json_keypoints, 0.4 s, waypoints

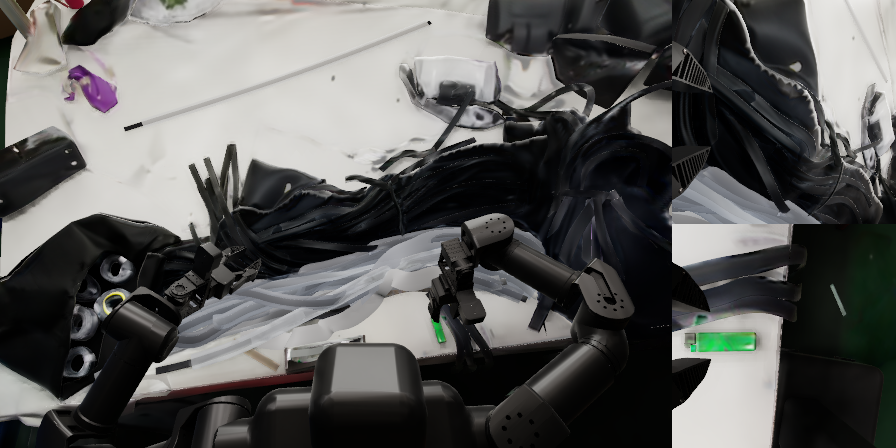R 282 -265 77, -33 -6 -94, -18 98 0, 39. L 425 241 180, 62 -55 -57, -66 -75 0, 46. Camera 43 50 1207, 42 -3 -91, -4 -100 1
{"right": {"points": [321.9, -257.4, 190.0, 287.2, -294.2, 77.2, 276.7, -236.1, 77.0]}, "left": {"points": [351.3, 306.1, 248.0, 403.3, 216.1, 179.6, 447.0, 265.2, 179.8]}}

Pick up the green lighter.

{"right": {"points": [317.6, -244.0, 132.9, 282.6, -279.7, 20.0, 272.4, -222.6, 20.1]}, "left": {"points": [351.4, 306.1, 248.0, 403.6, 216.4, 179.4, 447.0, 265.1, 179.7]}}
